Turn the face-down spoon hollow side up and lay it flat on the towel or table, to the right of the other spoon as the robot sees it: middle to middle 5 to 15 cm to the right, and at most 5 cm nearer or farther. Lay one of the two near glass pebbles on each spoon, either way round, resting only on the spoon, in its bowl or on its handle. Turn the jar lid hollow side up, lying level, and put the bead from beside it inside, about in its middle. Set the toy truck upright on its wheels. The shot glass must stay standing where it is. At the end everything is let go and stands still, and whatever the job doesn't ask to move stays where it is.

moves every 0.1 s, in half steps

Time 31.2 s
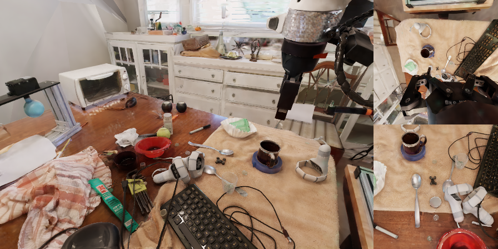C531 R559553353506599516453517414084e665459304

R485520516497498499495
R470538533495498498495
R467540536495498498495
R458554548494496496490
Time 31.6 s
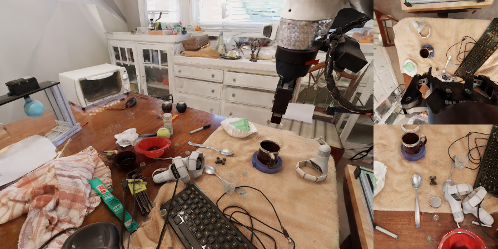C531 R557556354507599514452516414079e662459305

R452560555492494495490
R446566559491492493491
R454554552493492494500
R450558553493492494491
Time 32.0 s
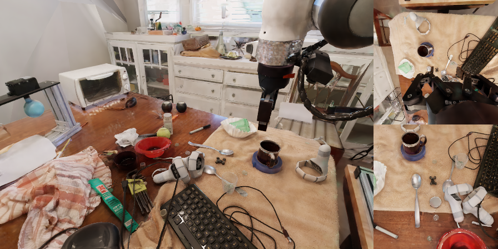C531 R553567360510599510454513412068e651457313

R448562554493492494491
R446568559492490495492
R454556552494492496500
R454562552494492496491
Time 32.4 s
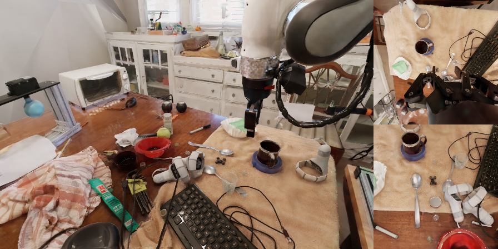C531 R548576366512599506456511411060e640458320

R452564553494492496491
R447572557492490497491
R453558550492492497500
R454564554492492497491
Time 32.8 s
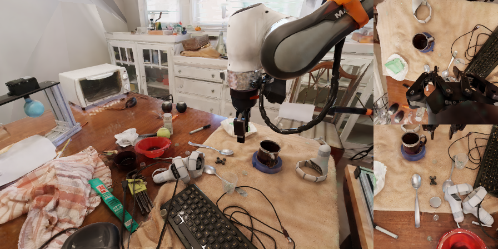C531 R543585371514599502458508410050e630461328

R452568555492492497491
R447576557492490497492
R455562549495492498500
R453568550495492498500
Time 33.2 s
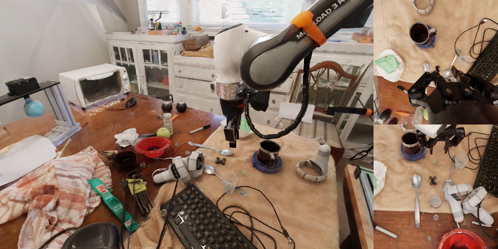C531 R539595376516599498460505409041e620466335

R455566549495492498500
R455564549495492498500
R458560548495492498500
R464546541495492498500
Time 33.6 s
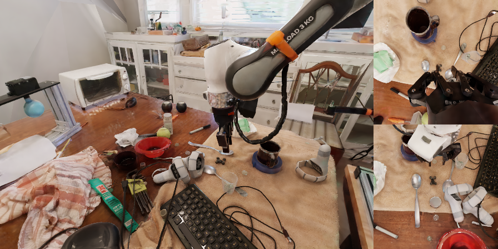C531 R535603379518598495461503408041e613471341

R469538537497494499500
R474532532497494499500
R478526528497494499500
R482522526498494501500
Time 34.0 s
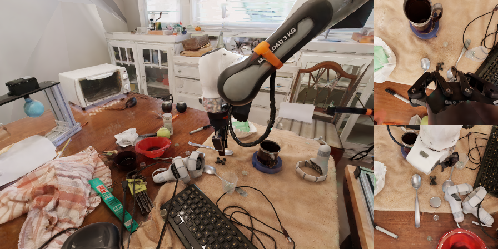C531 R532609382519598493462501407041e608475345

R484520525
R485518523
R485518523500494500500
R483518524
